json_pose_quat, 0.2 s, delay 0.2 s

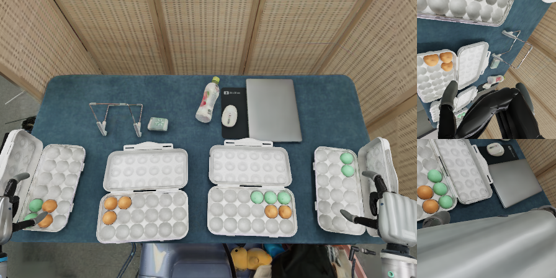R 306 -410 264, 59 37 -72, 79 -43 43, 100, tips 3 67 141, 2 156 147, -17 76 98, -26 86 79, -42 85 69. L 298 434 247, 61 -42 -68, 80 29 53, 98, tips 19 69 140, 30 157 147, 33 79 88, 40 87 67, 56 85 58. Camera 225 -19 858, 36 -1 -93, 0 -100 1
{"right": {"position": [0.306, -0.410, 0.264], "rotation": [0.019, 0.759, 0.532, 0.376], "gripper": 0.100, "thumb": [0.003, 0.067, 0.141], "index": [0.002, 0.156, 0.147], "middle": [-0.017, 0.076, 0.098], "ring": [-0.026, 0.086, 0.079], "little": [-0.042, 0.085, 0.069]}, "left": {"position": [0.298, 0.434, 0.247], "rotation": [0.401, 0.595, 0.695, 0.041], "gripper": 0.098, "thumb": [0.019, 0.069, 0.140], "index": [0.030, 0.157, 0.147], "middle": [0.033, 0.079, 0.088], "ring": [0.040, 0.087, 0.067], "little": [0.056, 0.085, 0.058]}}

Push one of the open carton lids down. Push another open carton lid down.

{"right": {"position": [0.327, -0.443, 0.265], "rotation": [0.028, 0.838, 0.409, 0.361], "gripper": 0.092, "thumb": [0.003, 0.068, 0.141], "index": [0.002, 0.155, 0.147]}, "left": {"position": [0.304, 0.460, 0.247], "rotation": [0.399, 0.499, 0.762, 0.105], "gripper": 0.092}}
